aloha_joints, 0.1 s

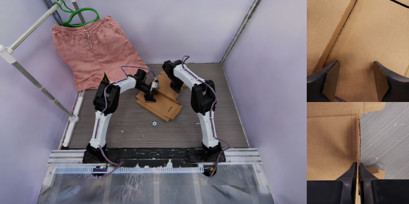R joints 24 132 116 -75 28 61, 411 -175 75, 18 -42 -89, -61 -76 24, 1. L joints -25 136 99 -32 54 63, 400 -18 24, -16 -83 -54, -98 17 2, 55. Camera -116 -7 855, 49 1 -87, -1 -100 -1
[-0.445, 2.370, 1.730, -0.557, 0.946, 1.095, 0.61, 0.424, 2.310, 2.026, -1.310, 0.482, 1.058, 0.01]

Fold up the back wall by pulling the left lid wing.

[-0.448, 2.375, 1.729, -0.562, 0.909, 1.098, 0.61, 0.466, 2.266, 1.933, -1.261, 0.581, 1.130, 0.00]
